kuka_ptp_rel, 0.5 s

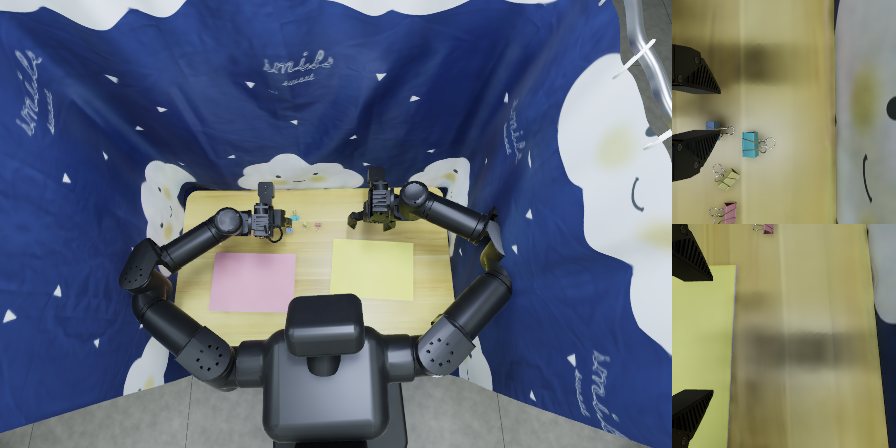R joints -87 -54 95 -108 -170 27 -74, 394 -155 117, -4 10 -99, -10 -99 -9, 97. L joints -76 54 -85 -110 146 34 74, 442 155 77, 20 -1 -98, -6 -100 -1, 35. Camera 58 -39 1273, 29 0 -96, -6 -100 -1

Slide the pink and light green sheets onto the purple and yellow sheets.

R: PTP_REL {A1 1.56, A2 4.53, A3 0.58, A4 -6.44, A5 1.45, A6 -10.87, A7 -1.28}
R: GRIP(85.1)
L: PTP_REL {A1 -0.74, A2 5.67, A3 0.78, A4 -2.01, A5 0.69, A6 3.07, A7 -1.43}
L: GRIP(51.7)
